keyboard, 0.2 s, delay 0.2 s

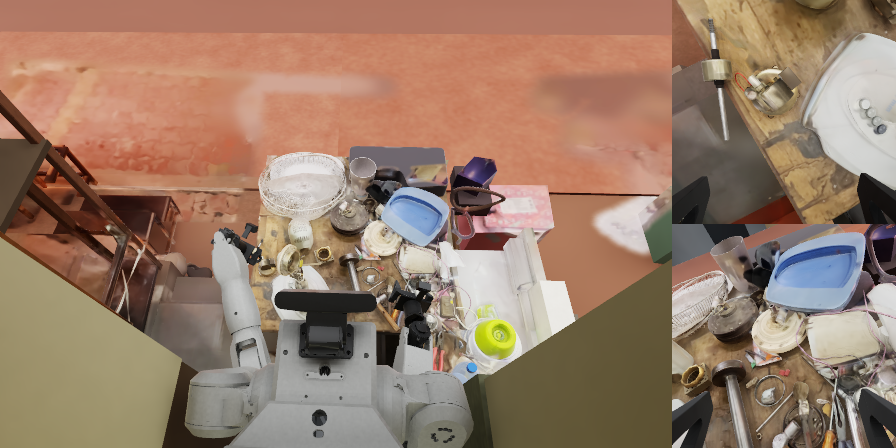R 225 1317 536, 2 40 92, 94 30 -15, 89. L -361 1401 707, 22 96 20, 87 -10 -49, 89. Camera 1623, -2 86 52, 100 2 0

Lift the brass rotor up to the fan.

L> a9 f22 w16 k2 l1 x1
